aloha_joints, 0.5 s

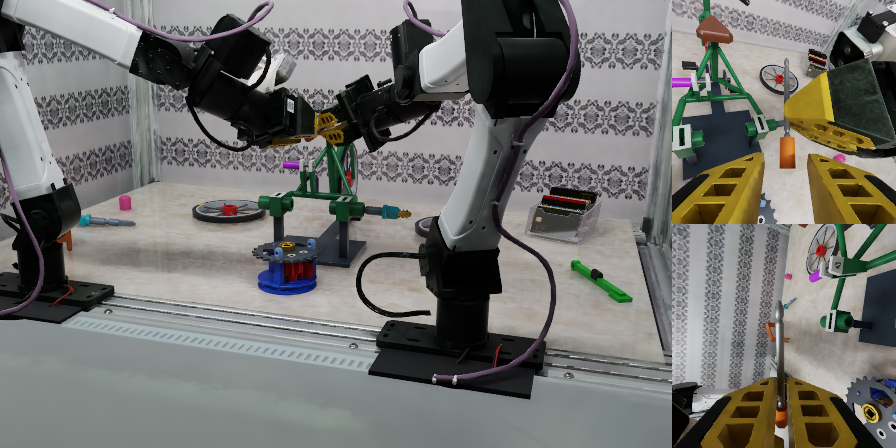R joints 31 60 40 -6 -38 60, 230 -53 233, 32 88 -34, 12 -40 -91, 4. L joints -78 75 53 -11 -42 -46, 190 -29 228, 79 -45 -41, -32 -88 35, 27. Camera -865 -412 398, 92 29 -27, 30 -95 1
[-1.360, 1.309, 0.927, -0.199, -0.729, -0.806, 0.29, 0.539, 1.039, 0.702, -0.102, -0.659, 1.048, 0.04]

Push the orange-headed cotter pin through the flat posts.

[-1.342, 1.337, 0.930, -0.160, -0.725, -0.784, 0.29, 0.539, 1.039, 0.702, -0.102, -0.659, 1.048, 0.00]
